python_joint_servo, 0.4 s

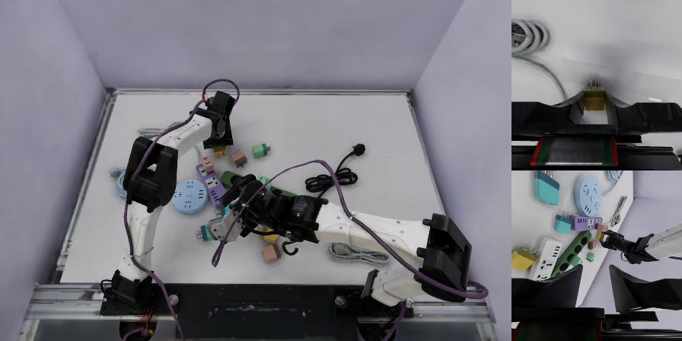R joints 66 83 61 -19 13 -75, 232 35 187, 52 58 -62, 46 42 78, 55. L joints -23 132 105 -36 -17 -30, 501 133 22, 52 10 -85, 19 -98 0, 41. Camera -162 -4 934, 52 1 -85, 1 -100 -1
right.servo_j([1.144, 1.442, 1.072, -0.334, 0.235, -1.306])
right.gripper.move(0.055)
left.servo_j([-0.402, 2.311, 1.839, -0.620, -0.293, -0.520])
left.gripper.move(0.041)

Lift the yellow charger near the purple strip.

right.servo_j([1.103, 1.484, 1.070, -0.285, 0.199, -1.330])
right.gripper.move(0.054)
left.servo_j([-0.405, 2.276, 1.936, -0.756, -0.294, -0.523])
left.gripper.move(0.000)
